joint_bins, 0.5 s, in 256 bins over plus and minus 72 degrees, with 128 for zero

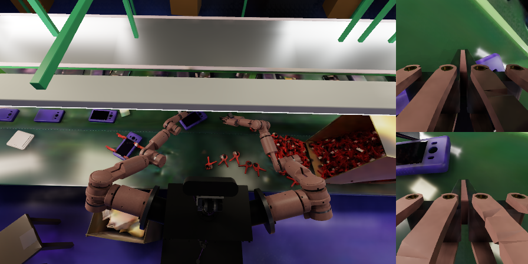R joints -57 83 88 -63 46 53 -30, 632 -119 77, 54 54 -65, 61 -78 -14, 0. L joints -138 -113 84 -28 19 20 -59, 712 126 30, 71 -35 -61, 14 -78 61, 0. Camera -129 31 1253, 48 1 -88, 3 -100 0

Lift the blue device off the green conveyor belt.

128 128 128 128 128 128 128 0 134 122 133 121 138 129 123 0
